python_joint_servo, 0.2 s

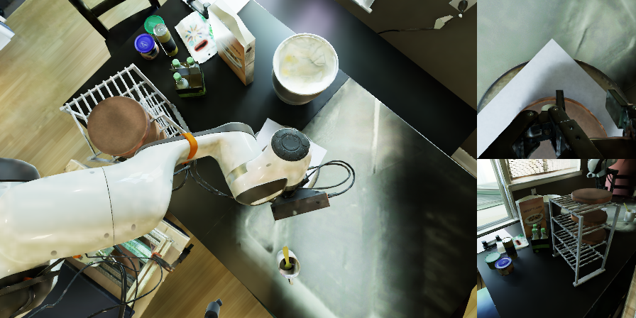R joints -30 29 -12 -99 -15 128 -79, 472 -480 235, -18 -24 -95, -75 66 -3, 48. Camera 430 -375 968, 7 9 -99, 54 -84 -4
arm.servo_j([-0.530, 0.514, -0.202, -1.725, -0.256, 2.236, -1.378])
arm.gripper.move(0.048)

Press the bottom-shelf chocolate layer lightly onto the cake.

arm.servo_j([-0.587, 0.566, -0.119, -1.611, -0.102, 2.164, -1.471])
arm.gripper.move(0.049)
